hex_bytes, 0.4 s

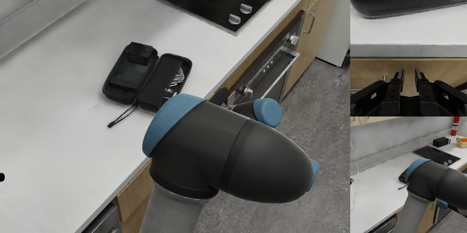R 68 1013 800, -55 72 43, 60 -1 80, 20. Camera 952, 0 77 64, 100 0 0

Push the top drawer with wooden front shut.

817804818800800800C36
